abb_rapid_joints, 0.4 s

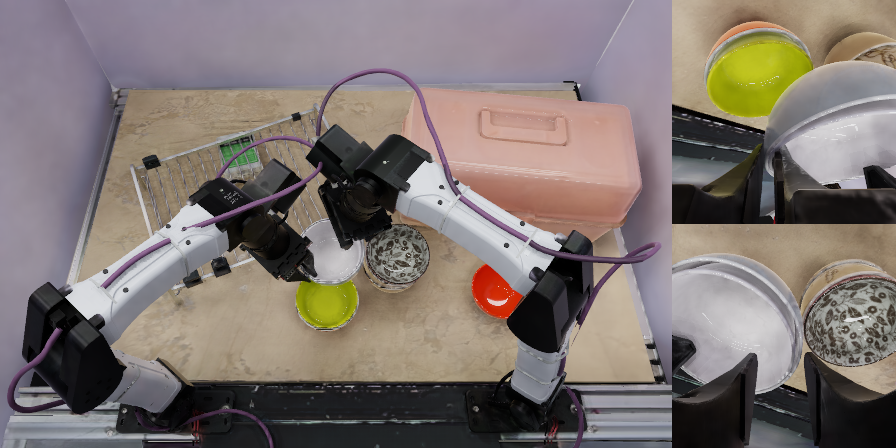R joints 51 105 106 -72 7 25, 248 -11 196, 28 18 -94, 41 -91 -5, 34. L joints -39 82 71 -63 6 -84, 200 71 161, 13 -25 -96, 67 -69 27, 9. Camera -148 5 966, 48 2 -88, 0 -100 -2
T_ROB_R: MoveAbsJ [50.8,105.0,106.3,-71.5,7.5,25.4], vmax, fine, tool0;
T_ROB_R: g_MoveTo 34.3;
T_ROB_L: MoveAbsJ [-39.3,82.4,71.3,-62.5,5.7,-84.4], vmax, fine, tool0;
T_ROB_L: g_MoveTo 8.9;

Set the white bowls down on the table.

T_ROB_R: MoveAbsJ [50.6,103.0,115.6,-85.4,9.9,25.9], vmax, fine, tool0;
T_ROB_L: MoveAbsJ [-38.0,81.2,71.0,-63.0,6.4,-82.1], vmax, fine, tool0;
T_ROB_L: g_MoveTo 0.0;
